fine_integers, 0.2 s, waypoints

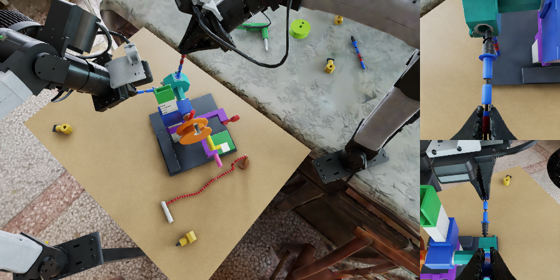R 289 -45 283, -1 87 -50, 100 3 2, 7. L 279 94 203, 17 -43 -89, -98 1 -19, 7. Camera -83 15 709, 36 -10 -93, -32 -95 -2
28857,-4484,28311,-15537,-16137,-9162,739,27910,9435,20339,19914,-20914,6573,716

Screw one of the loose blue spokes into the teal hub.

28864,-4493,28289,-15557,-16137,-9150,458,28225,9236,20494,20061,-20823,6656,0
